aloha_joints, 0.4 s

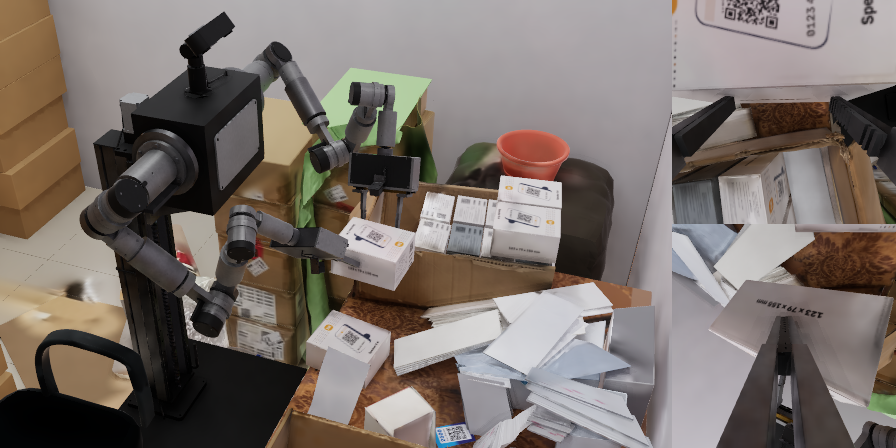R joints 132 -104 -78 -118 21 120 113, 427 -141 266, 58 53 -62, -82 36 -45, 0. L joints -139 -118 122 -90 -27 118 37, 441 6 265, 10 -46 -88, -98 9 -15, 79. Camera 872 -1473 1331, -28 78 -56, 94 34 0
[-2.425, -2.061, 2.121, -1.579, -0.467, 2.065, 0.640, 0.86, 2.298, -1.810, -1.363, -2.066, 0.370, 2.088, 1.974, 0.00]

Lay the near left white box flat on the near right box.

[-2.425, -2.067, 2.190, -1.522, -0.501, 1.988, 0.616, 0.87, 2.259, -1.777, -1.314, -2.113, 0.412, 2.111, 1.957, 0.00]
